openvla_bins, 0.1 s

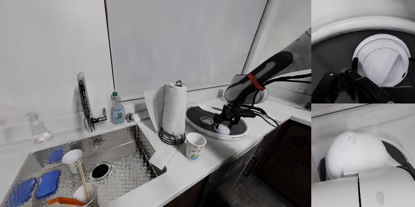R 438 161 728, -4 91 42, -100 -7 6, 76. Camera 473, 5 -91 -42

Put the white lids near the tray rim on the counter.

128 120 124 129 128 128 188
